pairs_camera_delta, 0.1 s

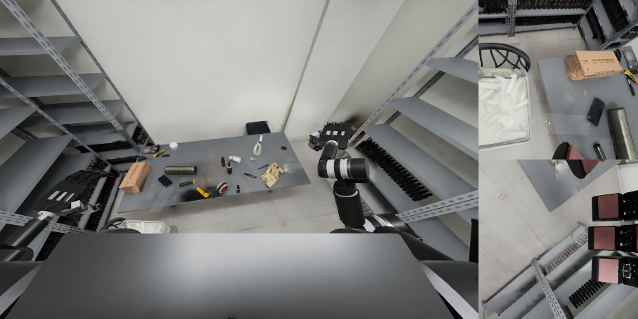R 477 -72 750, -16 -22 96, 98 -10 14, 40, tips -23 92 160, -33 131 159, -39 153 137, -35 171 109. L -750 211 704, 64 5 77, 67 44 -59, 122, tips -34 -91 164, 68 -223 214, 64 -250 188, 62 -267 155. Base. Camera 1205, 1 -61 -79

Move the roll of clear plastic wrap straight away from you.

R: position x=+0 y=+0 z=+0 rotation rx=+0.0 ry=+0.0 rz=+0.0 grip=-1 thumb thumb_x=+0 thumb_y=+0 thumb_z=-1 index index_x=+0 index_y=-1 index_z=-1 middle middle_x=+0 middle_y=+0 middle_z=+0 ring ring_x=+0 ring_y=+0 ring_z=+0 | L: position x=+0 y=+0 z=+0 rotation rx=+0.1 ry=+0.0 rz=-0.1 thumb thumb_x=+0 thumb_y=+0 thumb_z=+0 index index_x=+0 index_y=+0 index_z=+0 middle middle_x=+0 middle_y=+0 middle_z=+0 ring ring_x=+0 ring_y=+0 ring_z=+0 | base forward=+10 left=+0 turn_left=-0.7
